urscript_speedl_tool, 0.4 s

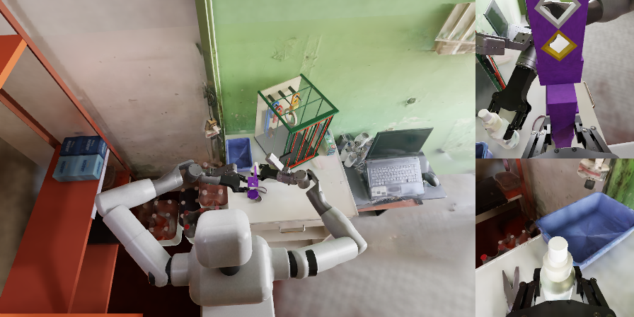R 76 1139 625, -79 43 43, 48 1 88, 40. L 31 1040 496, 91 42 -2, -2 1 -100, 30. Camera 1241, -1 85 52, 100 1 0

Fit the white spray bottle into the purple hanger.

speedl(in_tool([0.004, 0.001, -0.002, 0.00, 0.00, 0.00]), a=5) # right
rq_move(255) # right
speedl(in_tool([0.000, 0.000, 0.000, 0.00, 0.00, 0.00]), a=5) # left
rq_move(255) # left
